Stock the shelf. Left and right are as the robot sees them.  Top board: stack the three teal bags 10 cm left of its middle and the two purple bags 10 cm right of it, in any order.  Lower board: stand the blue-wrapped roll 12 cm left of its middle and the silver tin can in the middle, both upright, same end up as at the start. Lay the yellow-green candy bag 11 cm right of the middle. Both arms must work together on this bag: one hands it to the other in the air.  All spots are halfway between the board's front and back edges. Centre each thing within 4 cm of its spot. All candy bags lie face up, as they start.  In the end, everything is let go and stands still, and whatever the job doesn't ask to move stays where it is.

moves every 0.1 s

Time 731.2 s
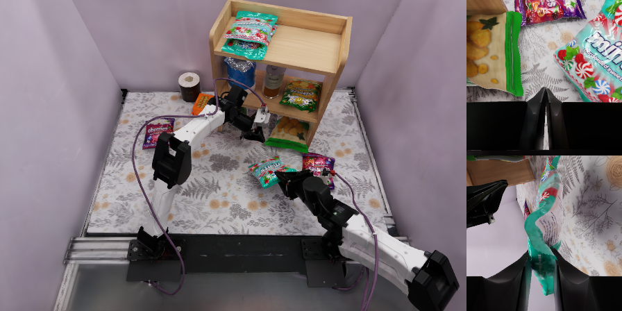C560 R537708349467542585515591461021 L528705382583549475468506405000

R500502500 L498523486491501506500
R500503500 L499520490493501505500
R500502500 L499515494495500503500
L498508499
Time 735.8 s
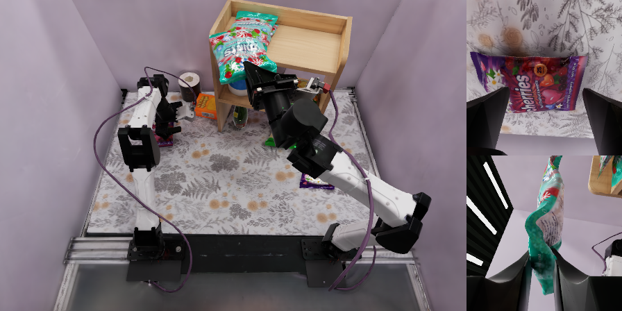C560 R507603369479475595495597524020 L427722411515599503504502400087

R497483506504502500490 L467505497495502514500
R497486505503502500490 L472504495495502512500
R498490504 L475504494495502511500
R498492504502501500490 L476503494496501510500
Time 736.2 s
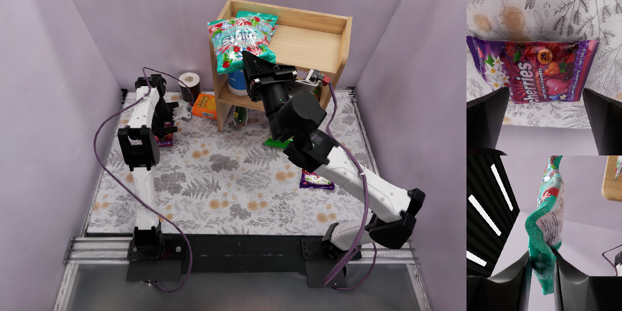C560 R507597370481472594495596528020 L422723412509600502504502400087

R498494504 L477503495496501510500
R498494504502501499490 L478503495496501509500
R497493503 L478504496496502509500
R497495502 L480504495496502509500
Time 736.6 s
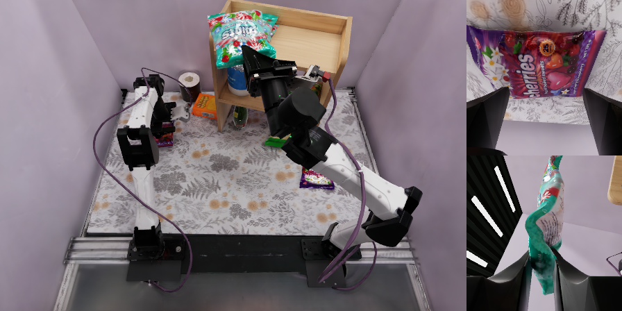C560 R506595372482470594495595530020 L419723413506600503505502400087

R498498501 L483503495496502508500
R498501500 L486502495496502507500
R498503500 L488502495496502506500
R498503500 L488502494496502506500
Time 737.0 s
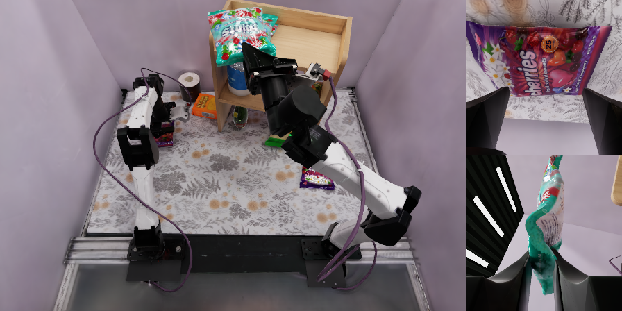C560 R506594372483469593495595530020 L418723413505600503505503400087

R498503500 L488502492495502506500
R498504500 L490502493495502506500
R498503500 L492502495497501504500
R498503500 L496501497498501502500
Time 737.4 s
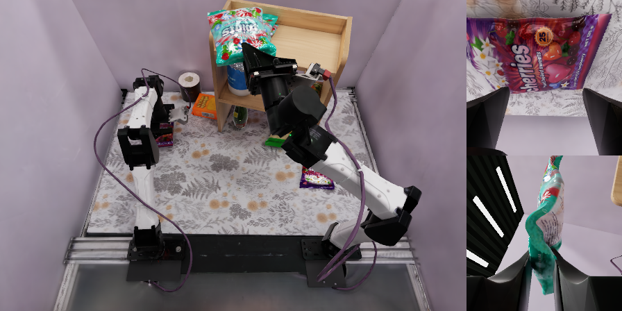C560 R506594372483469593495595530020 L415724412500600499504499400087

R498503500 L499499498
R498503500 L500500498
R498502500
R498502500
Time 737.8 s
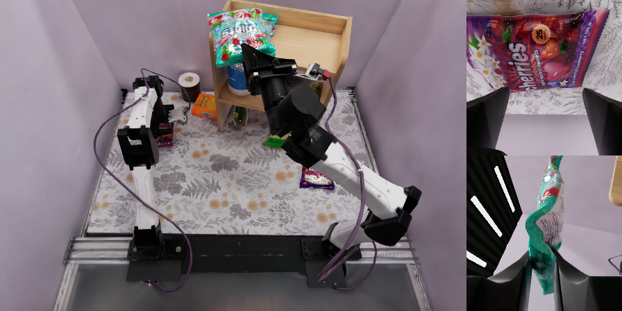C560 R506594372482470594496595530020 L415724411499600498503498400087

hold
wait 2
R500501509500502500490
R502502519500504500490
R503502533500508500490
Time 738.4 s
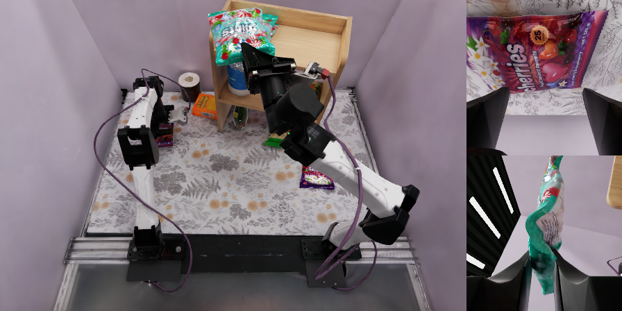C560 R506595375484471594497596529020 L415724411499600498503498400087

R504500542500510501490 L501498501
R504497539501509501490 L501498502
R506499539498510502490 L501498502
R508502538495511502490 L501497502
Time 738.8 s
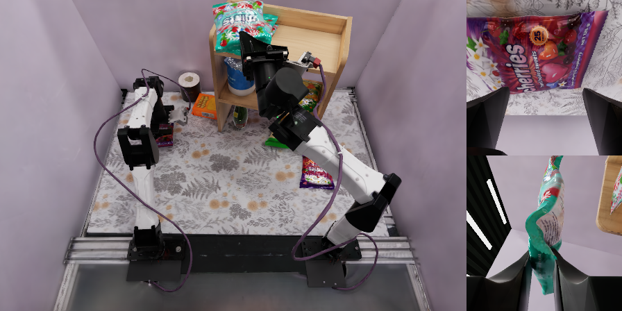C560 R506597389492472596502596528020 L415724411499600498503498400087

R510502536493511503490 L501497502
R510511539490512503490 L501498502
R510518542488513502490 L501498502
R509522543487513502490 L501497501
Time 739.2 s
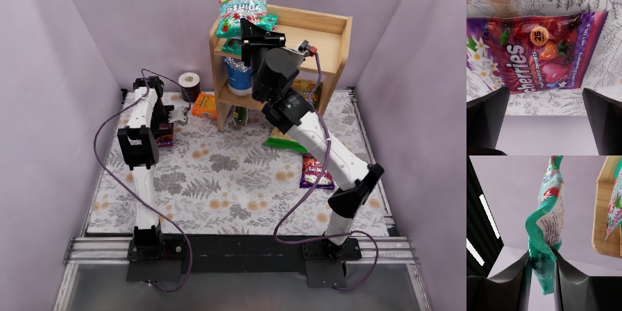C560 R507597400502478598503598522020 L415724411499600498503498400087

R509526544486513502490 L501498501
R510528544486513503490 L500498501
R510524534488511503490 L500497501
R510525527490509502490 L500497500
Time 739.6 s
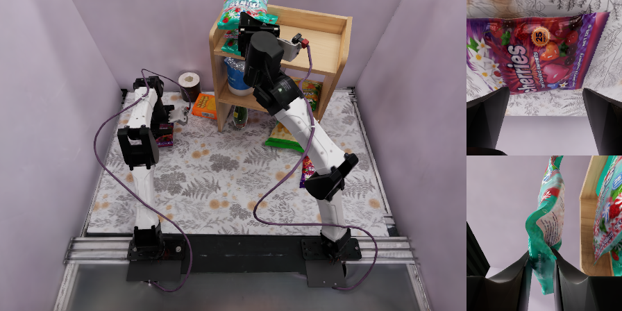C560 R508602413511488599503599512020 L415725411500600498503498400087

R511527522491506501490 L500498500
R510523516494504501490 L500498500
R511518512497504502490 L500498500
R508514507499503503490 L500498500
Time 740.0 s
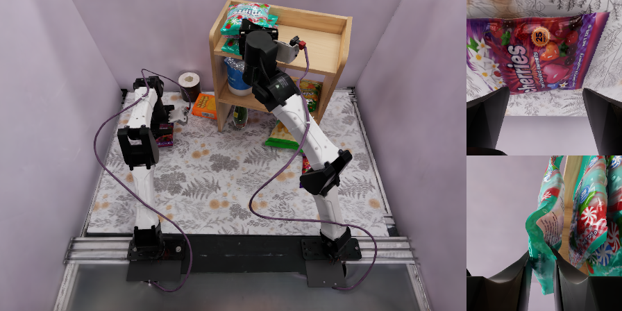C560 R509612420514496599507600503020 L415725411500600498503498400087

R506507502501502504490 L500498500
R509487494504501507537 L500498500
R511486492503502505537 L500498500
R511486492503502504533 L500498500
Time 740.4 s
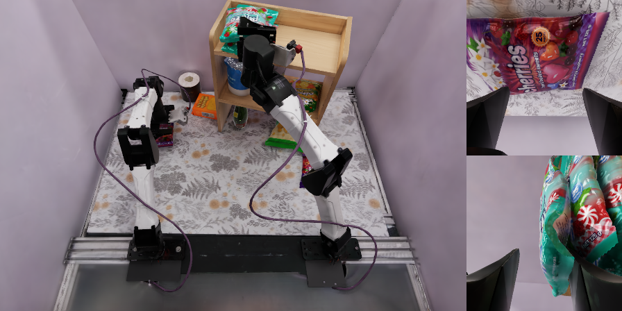C560 R508613421514494599504600505055 L415725411500600498503498400087

R510492494501502503500 L500498500
R509495495 L500498500
R509496495
R509497496
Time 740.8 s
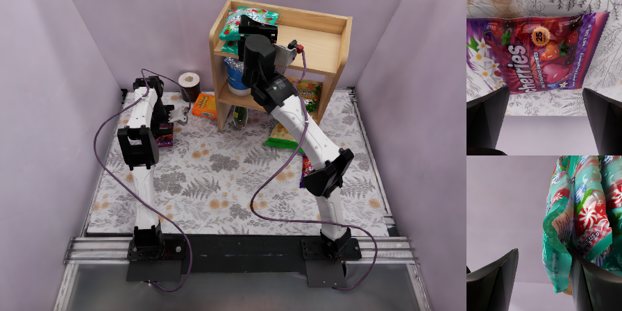C560 R509612420514494599503600506056 L415724411500600498503498400087

R508500496496502501500
R505505497494502501500
R502508495494501500500
R498514496495501499500
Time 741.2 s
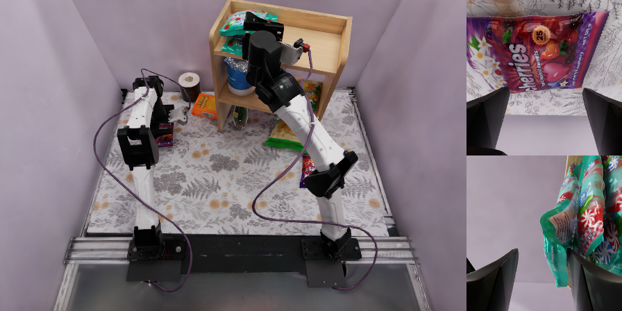C560 R512609417515495599500600505056 L415724411500600499503499400087

R494523495495501498500
R495520490496501499500
R496512484
R495507482
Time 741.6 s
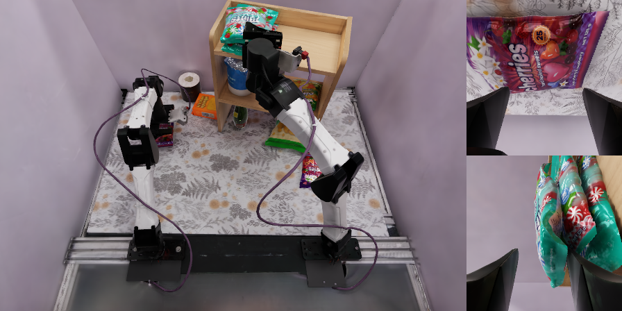C560 R512615415515500599501600500056 L415724411500600499503499400087

R494511483
R493515485
R493518490500502500507
R494517495501502500507
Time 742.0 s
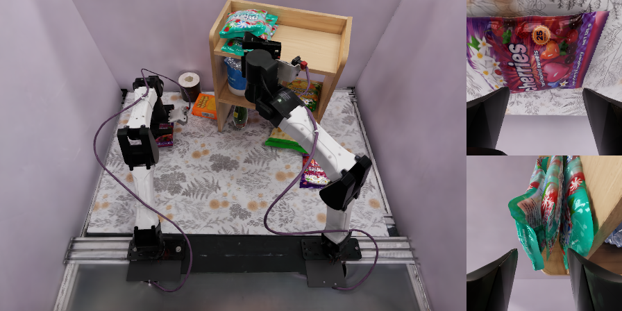C560 R511620410515501599502600499060 L415724411500600499503499400087

R495510495502501501507
R496506493
R494506485
R492507479
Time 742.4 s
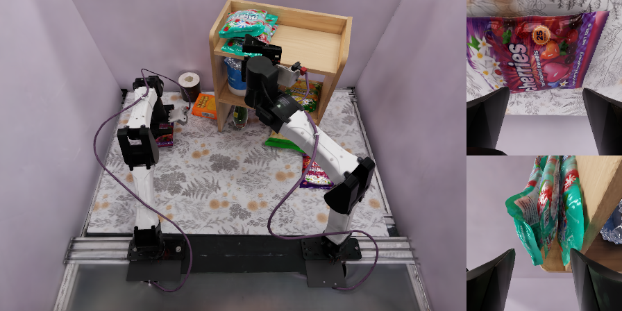C560 R511621408515499599500600501064 L415724411500600499503499400087

R490505474
R492502473
R494499476
R496501481
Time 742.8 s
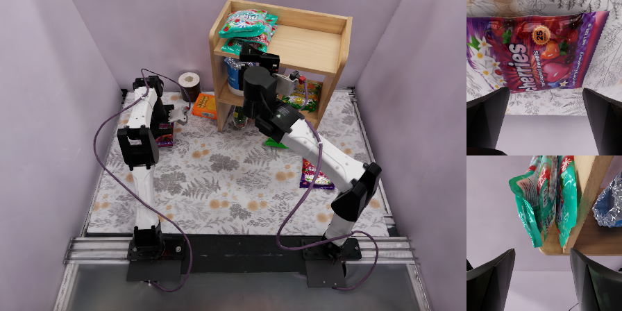C560 R509621400514499599500600501064 L415724411500600499503499400087

R496502486500503499500
R495505489499502498500
R494506491499502498500
R494507490499501497500
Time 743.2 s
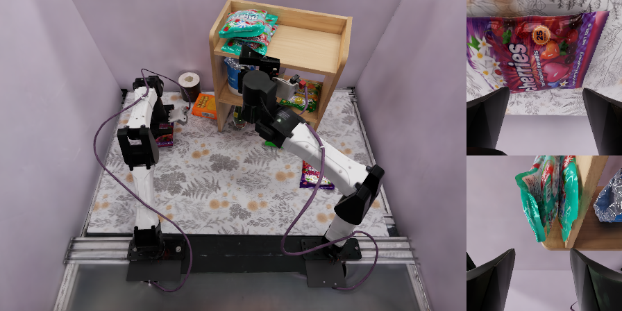C560 R508620396515499599499600502064 L415724411500600499503499400087

R495506490499501497500
R495505490499501497500
R495504493
R495505496499501497500
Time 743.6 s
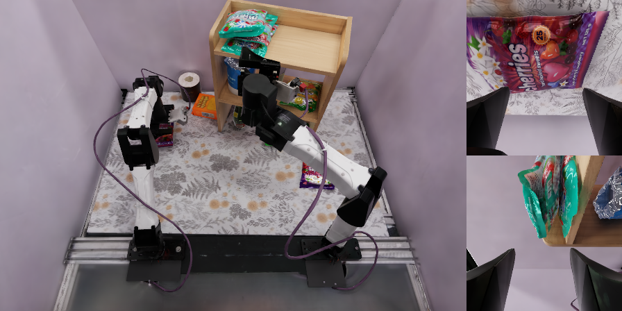C560 R508619393515498599499600502064 L415724411500600499503499400087

R495507499498501497500
R494508500498501497500
R494508499498501497500
R494508499498501497500
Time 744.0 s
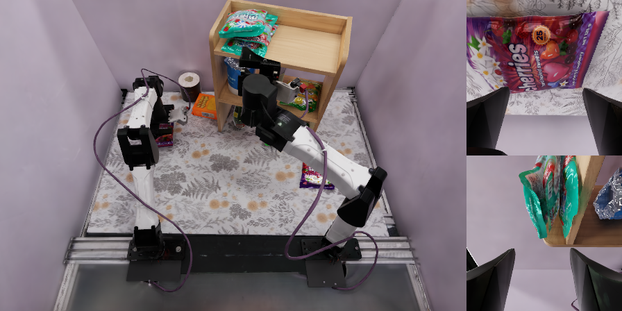C560 R508619393516498599499600502064 L415724411500600499503499400087

R494508500498501497500
R495508502498500497500
R496507503499500497500
R496506503
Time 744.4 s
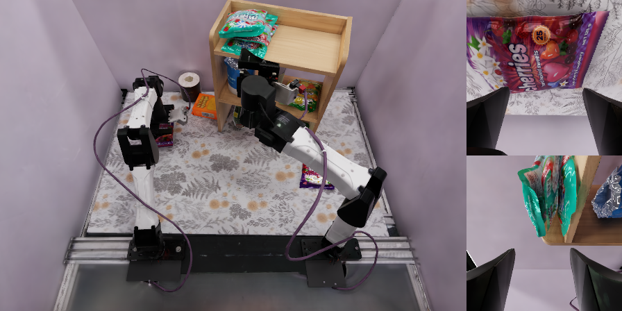C560 R508620392516499599500600501064 L415724411500600499503499400087

R496505503
R497505503
R497503502
hold
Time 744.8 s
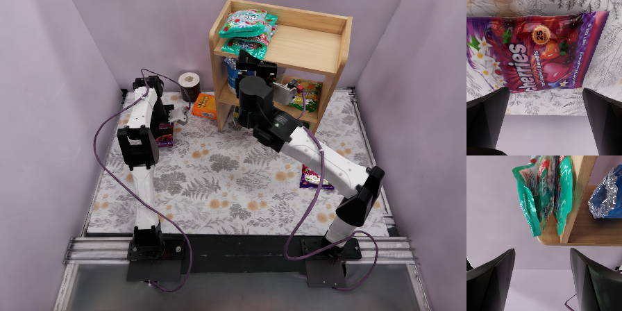C560 R507621393516499599502600500064 L415724411500600499503499400087

hold
hold
hold
hold
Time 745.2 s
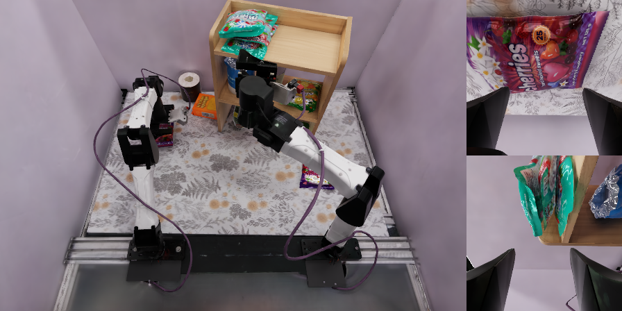C560 R507621393516499599501600501064 L415724411500600499503499400087

hold
hold
hold
hold
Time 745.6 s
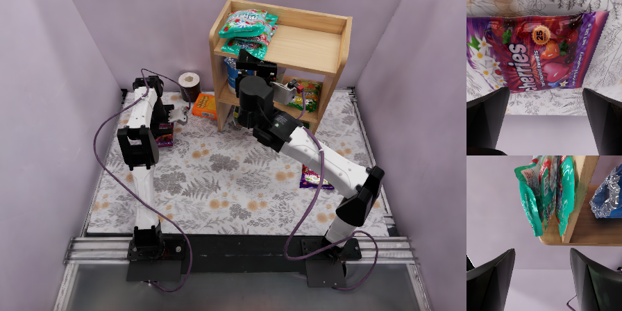C560 R507621393516499599501600501064 L415724411500600499503499400087

hold
hold
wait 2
R496500486 L501512506
R492500471 L503524512
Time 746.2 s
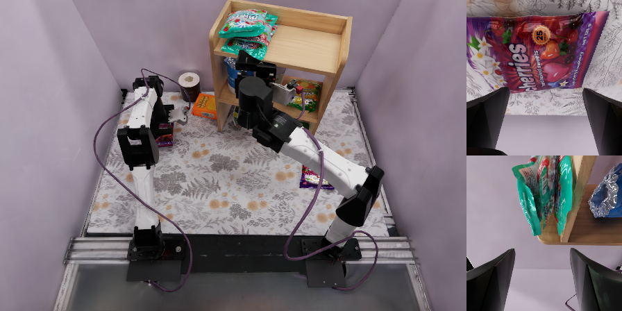C560 R505622392515499599502600500064 L415724411500600499503499400087

R491502464501498494500 L503534512
R498498462503496489500 L501544511
R510492471505496486500 L500546506
R515487477507495485500 L500542503
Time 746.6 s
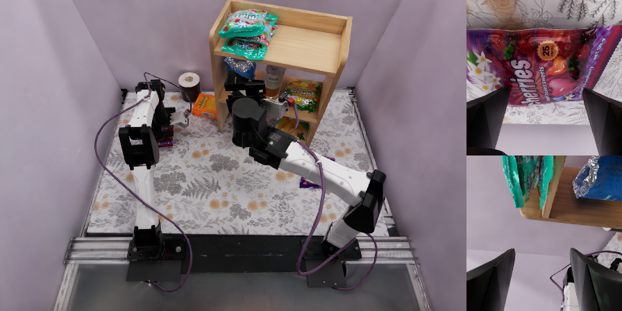C560 R501629382509499600516599500064 L415730413500600499503499400087

R513488482508494484500 L506531501499498499500
R507493484508492483500 L513529494497496497500
R503496485508490482500 L524528486495492496500
R500496486509489481500 L534527478494489495500
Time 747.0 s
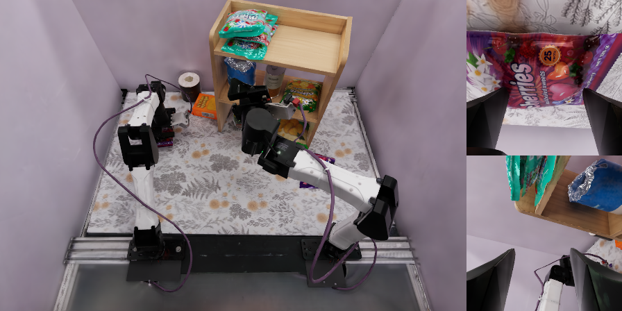C560 R503632379503494600535594505064 L416731413499600502508502400087

R500495486509489482500 L545527470492486495500
R501493486510490483500 L554526462490485494500
R502490489509492487500 L550526464489487493500
R502492489509492487500 L548524464490484493500
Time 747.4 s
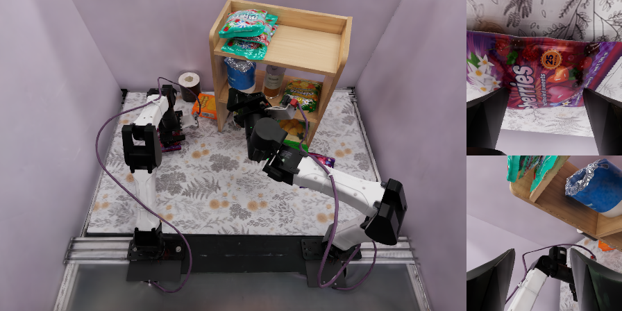C560 R503635376493489599551585513064 L426732407499600502518502402088

R502494489509491486500 L547523462491482494500
R503493490508492489500 L539523466491484494500
R503494490508492488500 L544522462490484494500
R502494489509491487500 L546522462490482494500
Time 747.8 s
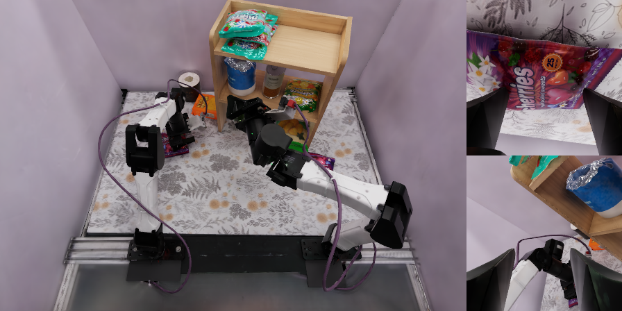C560 R502638374484487598562576520064 L434733402500600503531503405088

R503494491508493490500 L538522466490485495500
R503495491509493489500 L543522462490484495500
R503495491510493488500 L545522461490482495500
R504494492509494490500 L538522464490485495500
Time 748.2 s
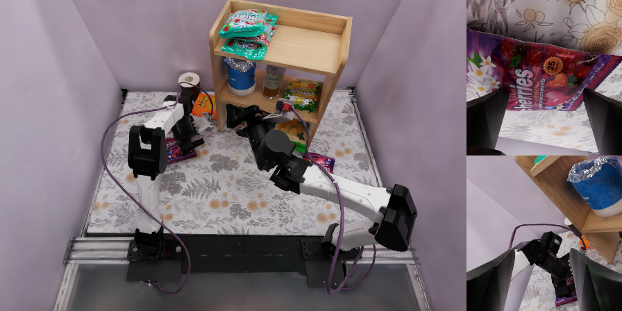C560 R502643371476485596571565528064 L443733396500600503544503410088

R504495491509493489500 L542521461490483495500
R504495490510492488500 L544521460490482495500
R505494492509494491500 L537521464490484495500
R504495491510493489500 L541521461490483495500
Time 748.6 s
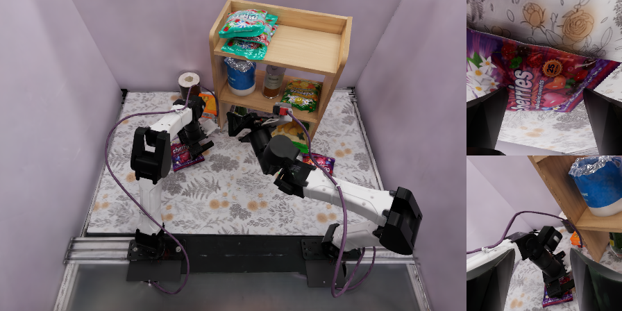C560 R502646369468484594577553535064 L452733390500600503555503416088

R503496490510492488500 L544521461490481495500
R503495492509494491500 L536521465490484495500
R504496491510493490500 L541521461490484495500
R503497491511493489500 L544521460490482495500
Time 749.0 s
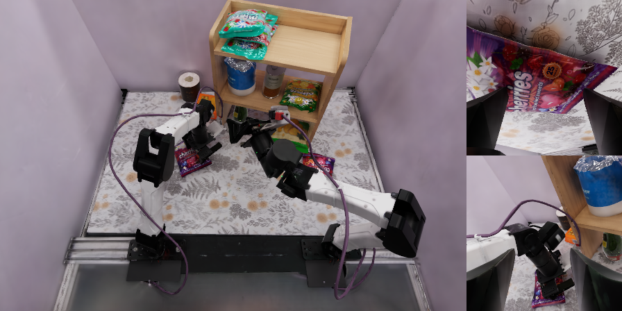C560 R502650367461484591581540542064 L459733384500600504565503424088

R503496492509494491500 L537521464490484495500
R503496491510493490500 L542521461490483495500
R503497490511492489500 L543521460490481495500
R504496492509494491500 L536521464490484495500
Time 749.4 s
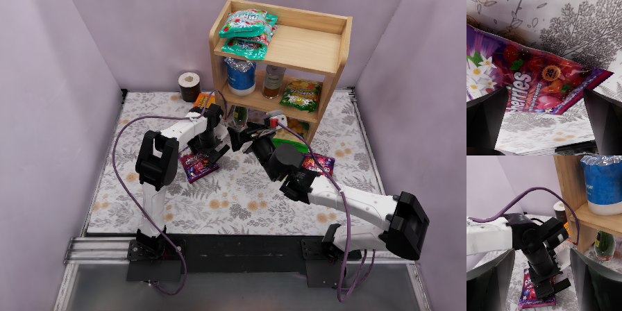C560 R502655365453486587583526549064 L468733378500600503575502433088

R503497491510494490500 L541521462490483495500
R502498491511493489500 L543520460489481495500
R502505489512492486500 L545520458490479495500
R502506488513491484500 L547520457490480496500
